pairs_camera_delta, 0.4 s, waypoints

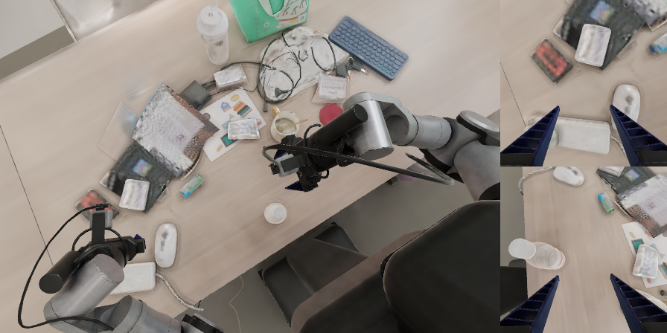R 85 18 773, -53 37 76, -38 -91 17, 81. L -351 194 773, -21 -15 97, 98 -9 20, 82. Camera 928, 0 -18 -98

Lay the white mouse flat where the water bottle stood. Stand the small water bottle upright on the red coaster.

R: position x=+0 y=+0 z=+0 rotation rx=+0.0 ry=-0.1 rz=-0.1 grip=+1 | L: position x=+94 y=+34 z=+55 rotation rx=-7.7 ry=+12.4 rz=+7.2 grip=+1
